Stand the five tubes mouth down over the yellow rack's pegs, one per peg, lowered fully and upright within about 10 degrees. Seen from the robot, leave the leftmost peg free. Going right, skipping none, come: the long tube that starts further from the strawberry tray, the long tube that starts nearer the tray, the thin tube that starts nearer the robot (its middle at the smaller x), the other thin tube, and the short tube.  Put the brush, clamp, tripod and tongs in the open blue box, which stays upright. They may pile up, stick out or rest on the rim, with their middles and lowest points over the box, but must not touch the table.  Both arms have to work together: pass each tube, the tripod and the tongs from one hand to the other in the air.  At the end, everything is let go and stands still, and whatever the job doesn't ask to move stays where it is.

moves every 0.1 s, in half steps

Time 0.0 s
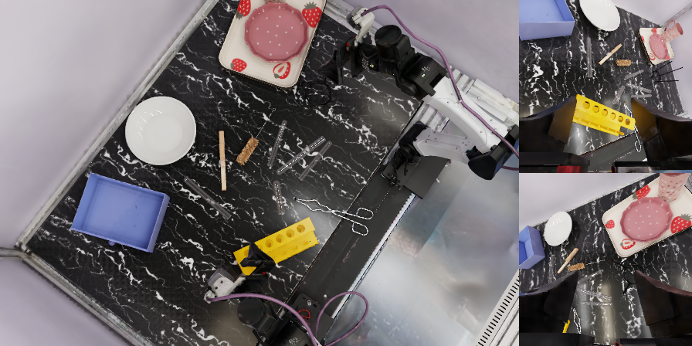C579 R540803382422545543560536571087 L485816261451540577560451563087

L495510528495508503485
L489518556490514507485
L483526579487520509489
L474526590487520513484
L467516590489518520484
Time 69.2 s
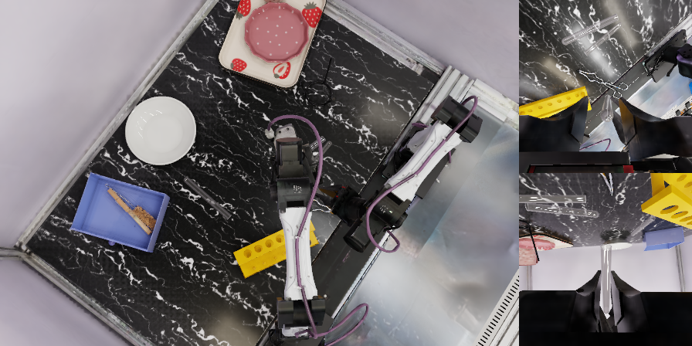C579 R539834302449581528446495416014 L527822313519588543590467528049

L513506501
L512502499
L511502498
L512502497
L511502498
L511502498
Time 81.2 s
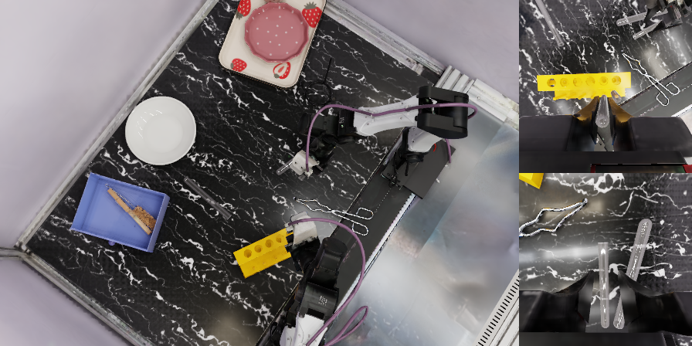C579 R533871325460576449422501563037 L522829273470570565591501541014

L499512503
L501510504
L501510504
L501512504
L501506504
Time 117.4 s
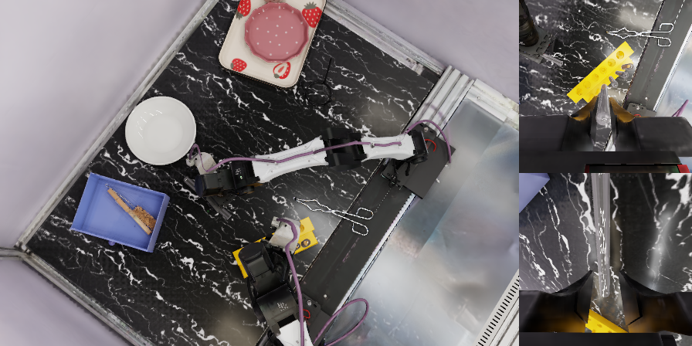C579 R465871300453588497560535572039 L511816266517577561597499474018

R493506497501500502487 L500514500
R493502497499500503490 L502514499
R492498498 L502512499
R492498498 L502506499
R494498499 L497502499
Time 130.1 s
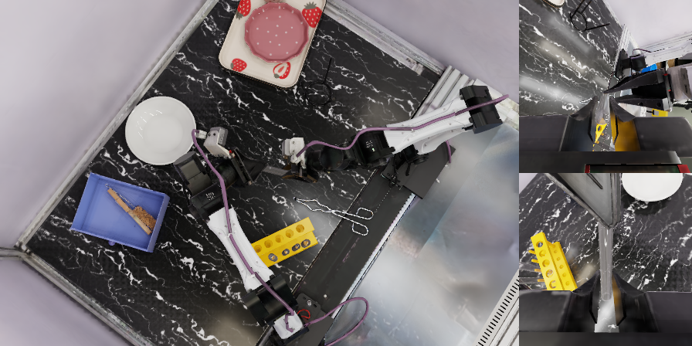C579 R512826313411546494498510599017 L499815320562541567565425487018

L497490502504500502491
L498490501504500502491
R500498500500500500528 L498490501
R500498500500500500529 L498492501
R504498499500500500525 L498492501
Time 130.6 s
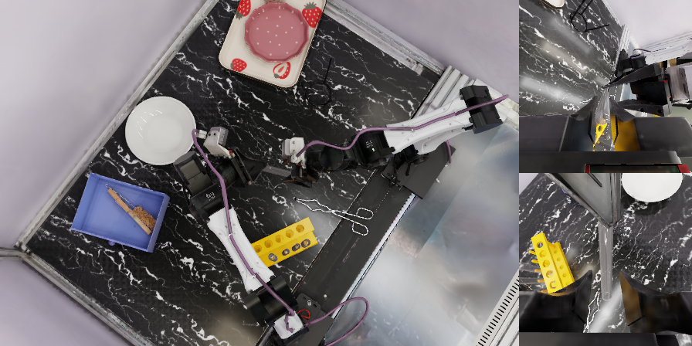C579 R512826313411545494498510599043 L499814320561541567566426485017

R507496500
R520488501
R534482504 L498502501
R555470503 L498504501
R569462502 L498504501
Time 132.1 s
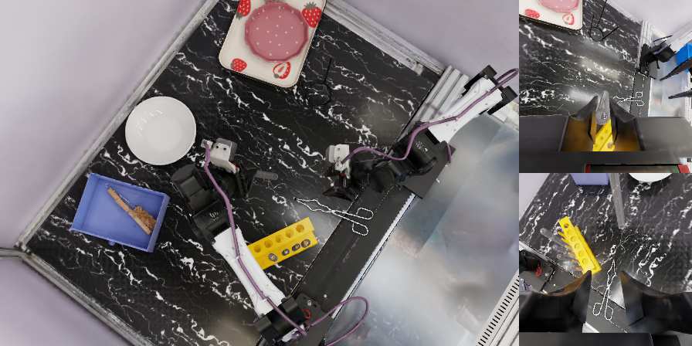C579 R537811303414550497506517598044 L493805314549545574586459468017

R543548485497520488500 L478520450505502535490
R534544489499518491500 L481526455501502530490
R538562484501516487500 L480522446502502535490
R538582491503518483500 L478518440503502537490
R533578495504516485500 L482526445499502530490
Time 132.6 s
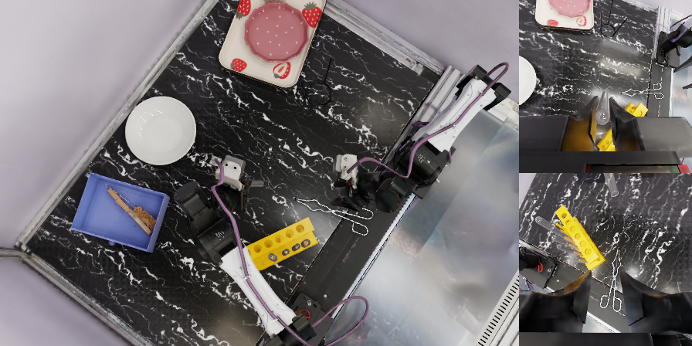C579 R543817299416554500513520597044 L491803307541548577591480464017

R534584496506514484500 L486522430498502533490
R533580499506514484500 L492520421498502536490
R530572499507512486500 L494528424494502531490
R530576499509512484500 L503526416491502526490
R528574503510510483500 L508528412486502522490
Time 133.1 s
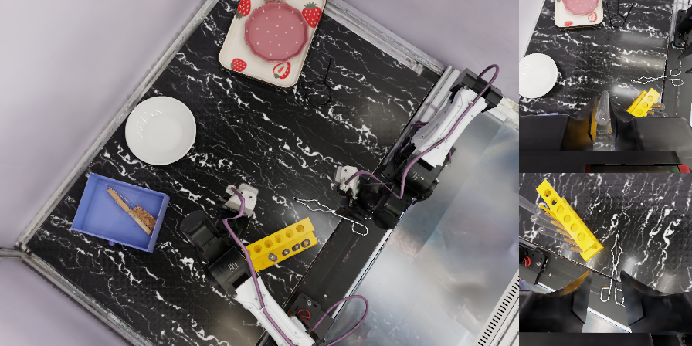C579 R548829295421562504519518597044 L490799294531550581593504463017

R531576503510510483500 L514540403480502516490
R524560508510508486500 L512542422480502509490
R526560506510508486500 L522546422474502501490
R526562506512506485500 L531552421468504492490
R529572504514506481500 L538558409462504487490
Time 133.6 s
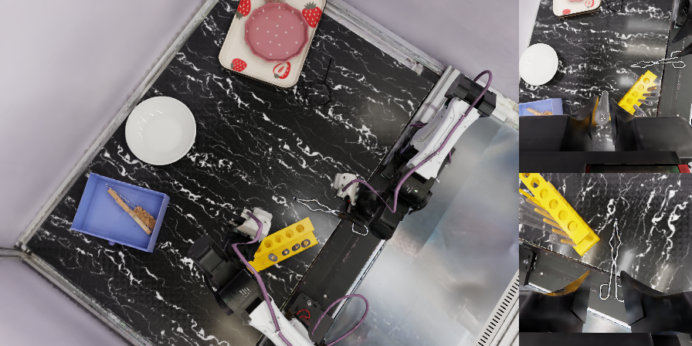C579 R551840293426567509525514596044 L494799279526557578591512461017

R527562508513504484500 L533552424467502486490
R526556509512504485500 L538552428469502487490
R526550509509502484500 L539552437474502486490
R526550506509502484500 L539554440475500485490
R525552505510502483500 L533552446478500486490
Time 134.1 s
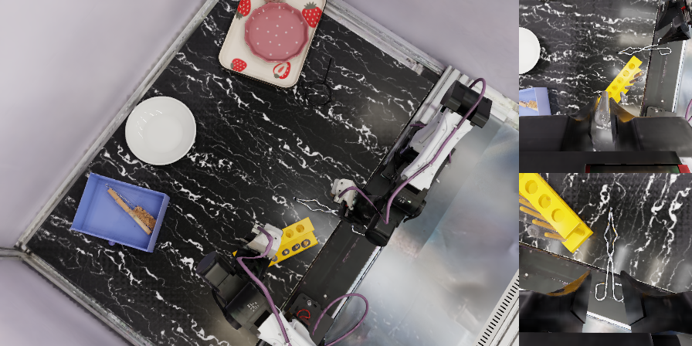C579 R552848293431571514528508596044 L500802269528563572591507459017

R522542504507500486500 L524546460481500486490
R521536505507500488500 L517548469482500488490
R519532507507500488500 L513552477484500487490
R519532507507500488500 L513554479484500487490
R519534507507500488500 L511550480485500488490
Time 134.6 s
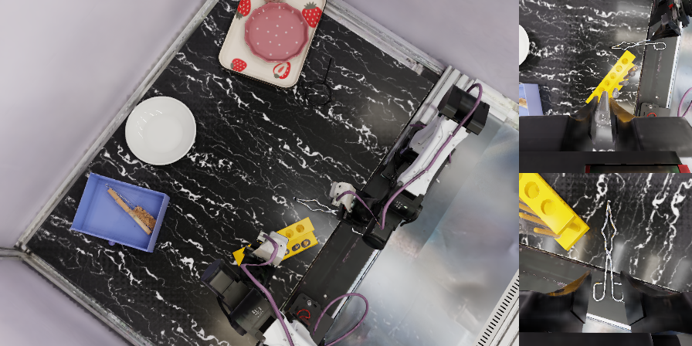C579 R553851293433573516529505596044 L503805265529564571591505459017

R519532507507500488500 L509546482488500489490
R517532508505500489500 L508544483489498491490
R517532508507500488500 L508544483489498491490
R517528508505500489500 L507538488489500491490
R516522509506500491500 L502534492489500491490
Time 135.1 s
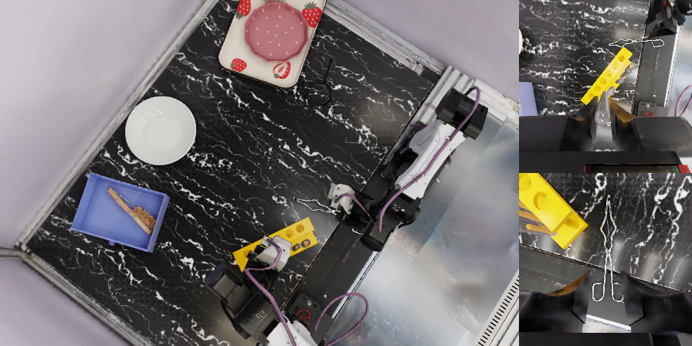C579 R554854292435574517529503596044 L505808262529565570591504458017

R516518509504500492500 L498530497489500491490
R516518509504500492500 L498530497489500491490
R516518509504500492500 L498530497489498491490
R514516510504500492500 L498530497489498491490
R513512508504500495500 L498528497490498492490
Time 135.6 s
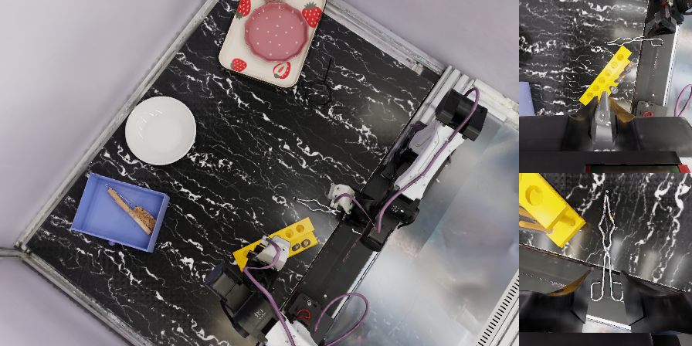C579 R554855292437575517529502596044 L505809262530566569591502458017

R509506506 L496518498493498493490
R506502505 L498508497
R503500505
R501500504
hold
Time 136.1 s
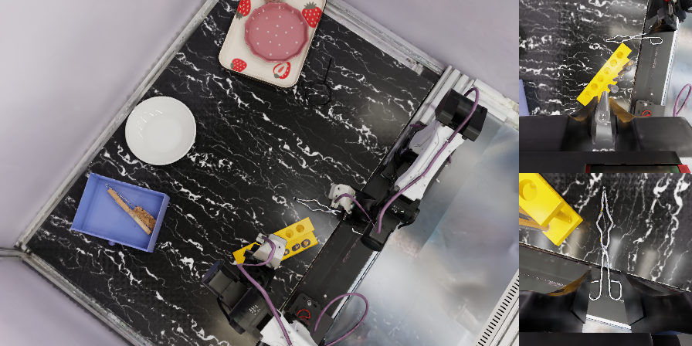C579 R555856293438576518529501596044 L504812262531567567591498459017

hold
hold
hold
hold
hold
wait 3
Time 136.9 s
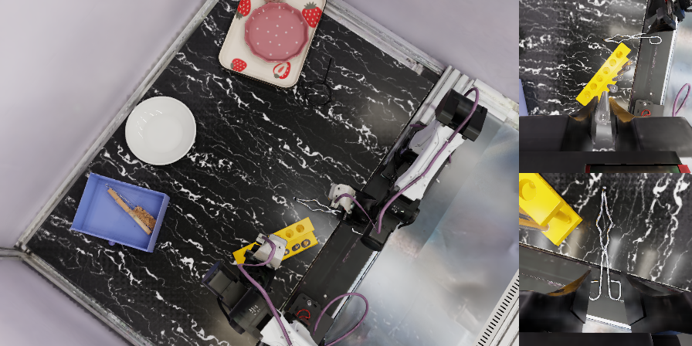C579 R556856293438576518529501596044 L504812262532567567591498459017

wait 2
R496514498 L499508503501500504490
R495530496 L499516503499502506490
R492544496500502500500 L498526504497500507490
R489548491 L493532504497500509490
R487530487492502503500 L491526508498500508490
R487526485491502504500 L488520508500498507490
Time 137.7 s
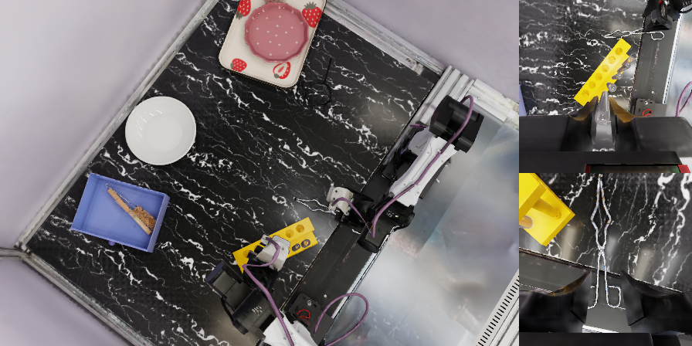C579 R556864294440577521529497596044 L505816261531569566591499458017

R488522486491502504500 L488514508
R489524488492502503500 L491516508
R492520491494502502500 L493512507
R493516490492500503500 L493510507
R493514490492500503500 L493506507
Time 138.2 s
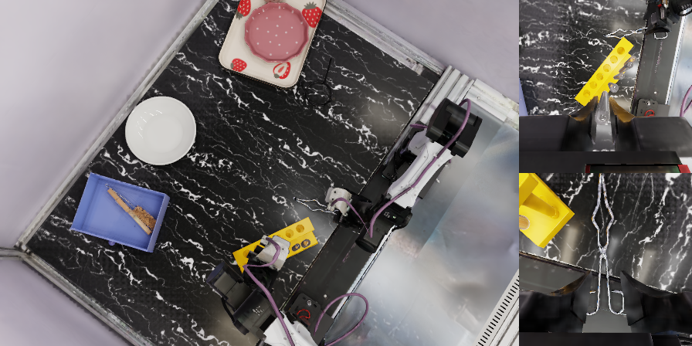C579 R555868293439577520530499596044 L505817261530569567591501459017

R494518492494500502500 L493506507
R493514490 L495506506
R493516490 L495506506
R494514492 L495506506
R496512493 L496502505
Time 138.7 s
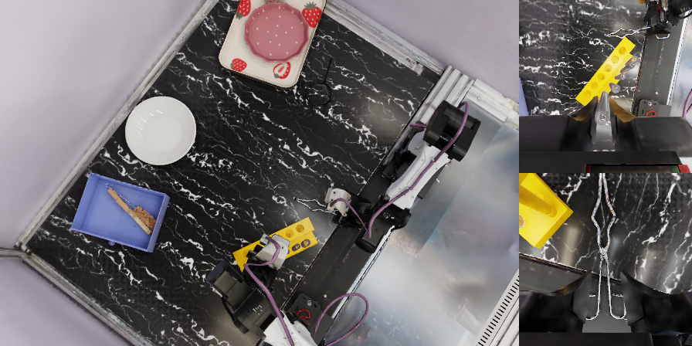C579 R555871293439577520530499596044 L504818262529569567591501459017

R496506493 L497502502
R496502493
R496502493
R496502493
R496502493
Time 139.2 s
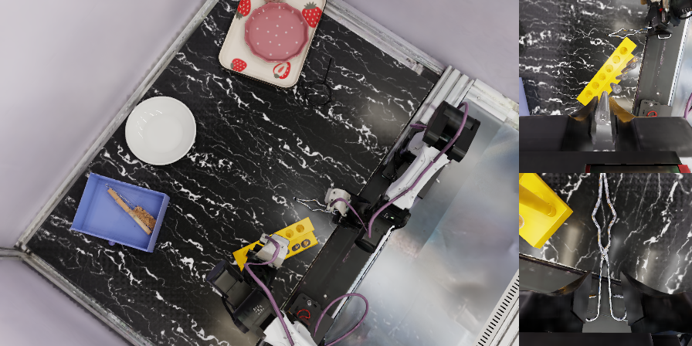C579 R555871293439577519530500596044 L504818262528569567591502459017

R497500495
R498500497
hold
hold
hold
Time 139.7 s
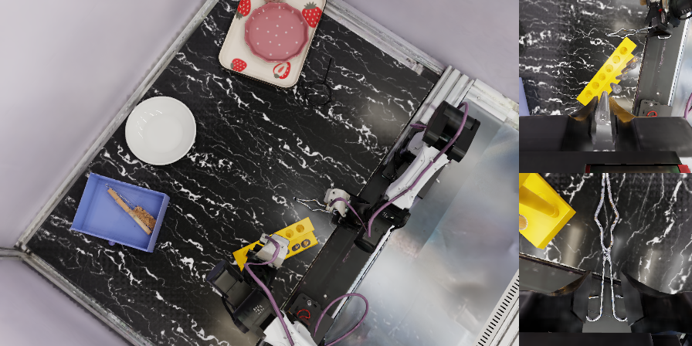C579 R555871292438577518530501595044 L504818262528569567591502459017

hold
L502502496
L507506493
L507506493
L505502494
L502496496
L503496498
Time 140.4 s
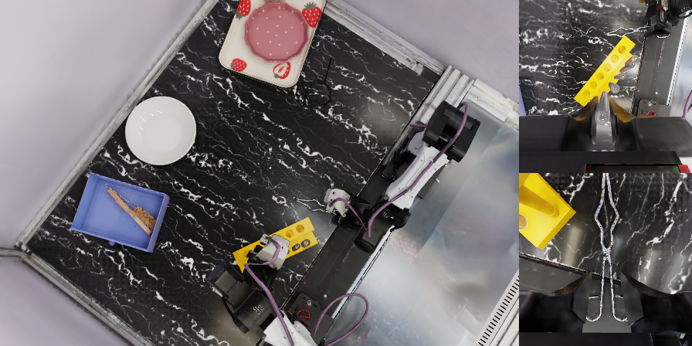C579 R555871292439577518530501596044 L505819261529569566591500459017

L503496498
L503496498
L502496499
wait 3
L502506499
L502514499
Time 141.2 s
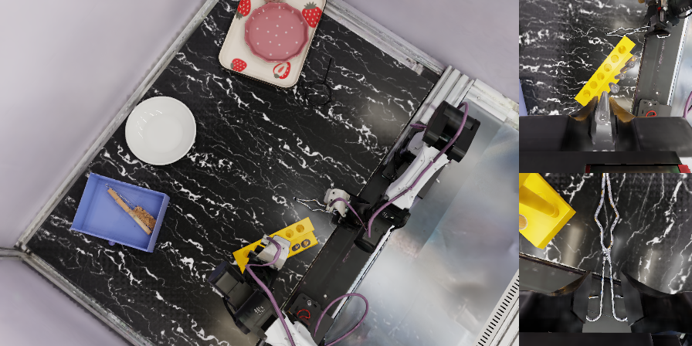C579 R555871292439577518530501596044 L505819261529569566591501459017

L502520499
L500522500
L496514505
L493516507
L491522508
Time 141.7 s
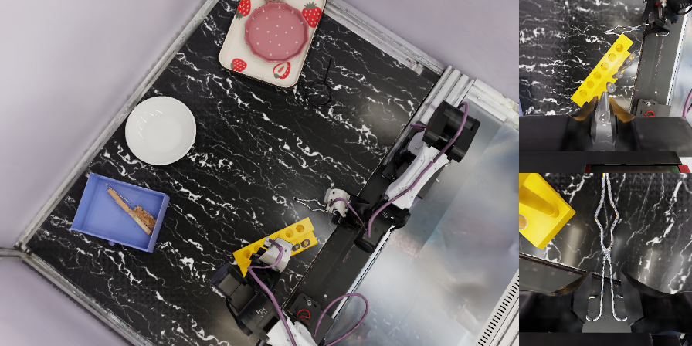C579 R555871292439577518530501596044 L506821260529569566591501459017

L491524508
L490522507
L488520508
L487520506
L486520505
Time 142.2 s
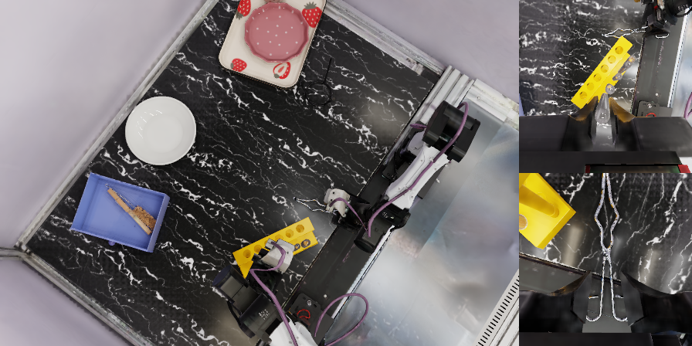C579 R555871292439577518530501596044 L507821260529567568591503458017

L486520505
L486520505
L485520503
L485520503494498502490
L484520501494498502490
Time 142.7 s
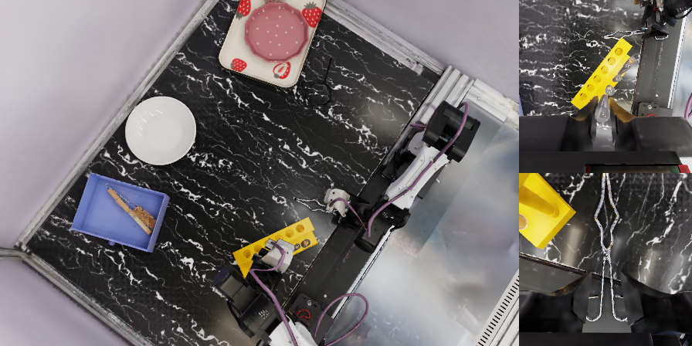C579 R555871292439577518530501596044 L507821261530566569591502458017

L486520500492498503490
L486520500492498503490
L486520500492498503490
L483520500492498503490
L483500500492498503490
L484480498492498503490
L486462500492498503490
L486444497493498504490
L495448496
L503460493
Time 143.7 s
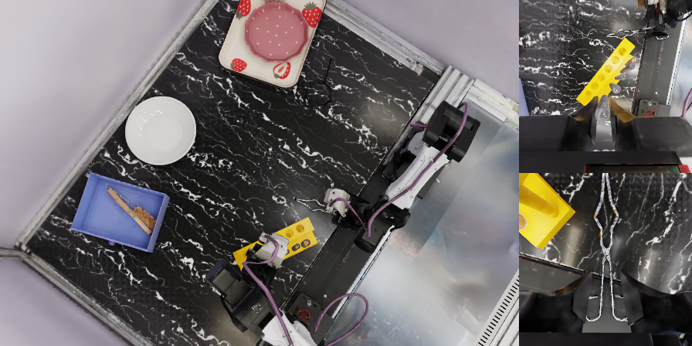C579 R555871292439577518530501596044 L504817262530569566591501459017

L507478493
L505484494
L502482496
L501482497
L501484497
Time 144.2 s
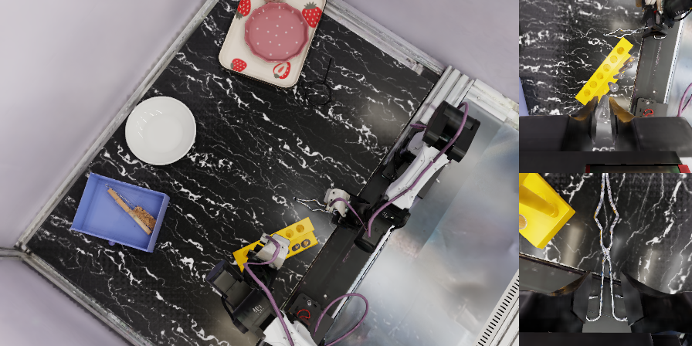C579 R555871292439577518530501596044 L505815261530569566591500459017

L502488499
L502496499
hold
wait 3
L498504501505500497490
L498508504508500497490
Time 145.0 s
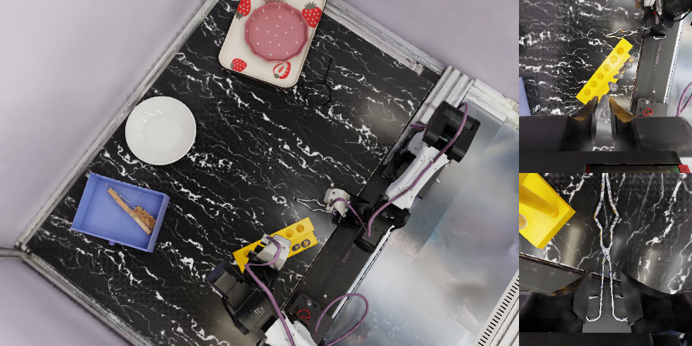C579 R555871292439577518530501596044 L505814261529569566591501459017

L499512506511502495490
L503516508514504493490
L504522509513506491490
L503524512512506492490
L505518514511506495490
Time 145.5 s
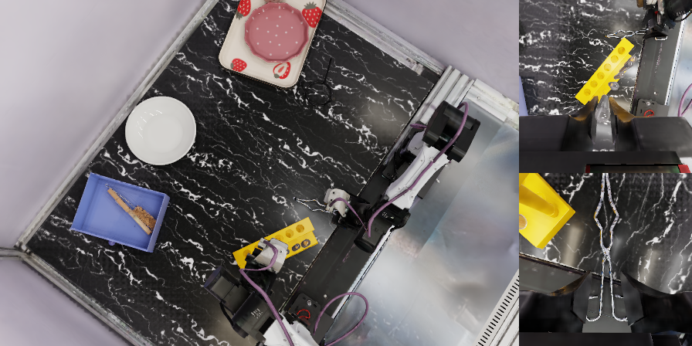C579 R555871292439577518530501596044 L504816260529567568592500460017

L505512514509506496490
L503506512509504496490
L503506512508504497490
L505506511508504497490
L504506509507504496490
